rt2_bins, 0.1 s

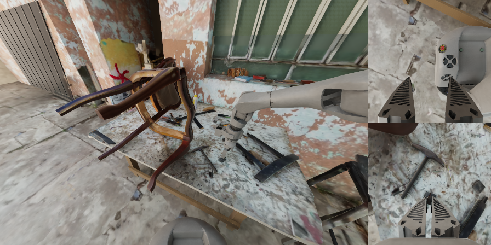R 520 -232 48, 4 5 -100, 82 -57 1, 15. L -2 331 -242, 9 0 -100, 0 -100 0, 119. Base. Camera 53 25 653, 81 0 -58, -1 -100 0

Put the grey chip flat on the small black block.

0 128 129 126 128 129 129 255 128 128 128 128 128 128 3 128 128 128
